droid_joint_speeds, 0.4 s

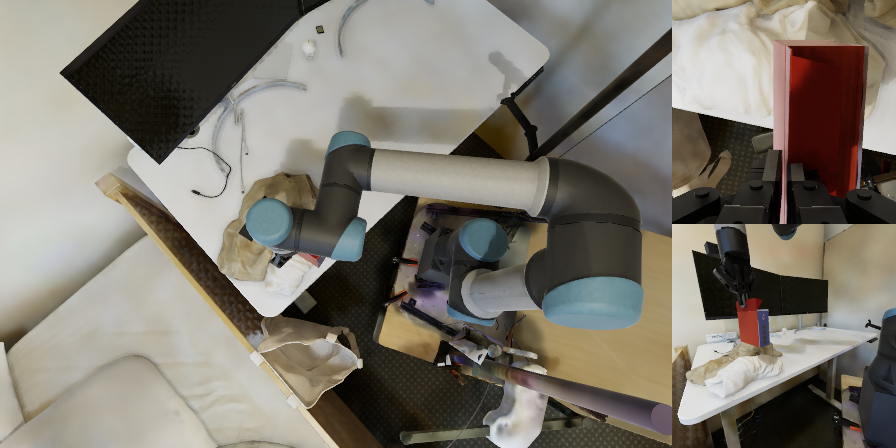R joints -174 -93 104 -98 -94 22, 437 168 268, -3 -7 -100, -27 -96 7, 3. Camera 296 306 1138, 7 -24 -97, -95 -30 0

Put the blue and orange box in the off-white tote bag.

[0.61, 0.24, -0.14, 0.03, -0.06, 0.20, 0.99]
